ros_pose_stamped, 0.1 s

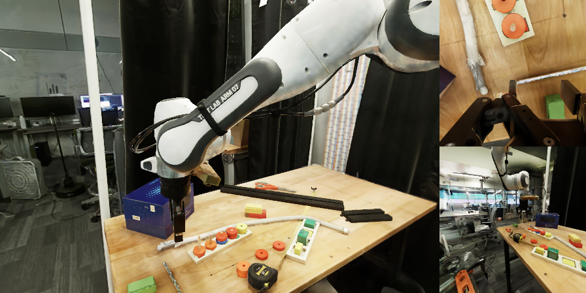R 609 179 113, 3 0 -100, -88 47 -2, 50. Camera 134 472 482, 70 -67 -25, -70 -72 -2
pose: {position: {x: 0.6087, y: 0.1791, z: 0.1125}, orientation: {x: -0.517, y: 0.856, z: -0.006, w: 0.013}}
gripper: {position: 0.0496}

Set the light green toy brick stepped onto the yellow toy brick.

pose: {position: {x: 0.6083, y: 0.2139, z: 0.1075}, orientation: {x: -0.539, y: 0.842, z: -0.001, w: -0.001}}
gripper: {position: 0.0489}
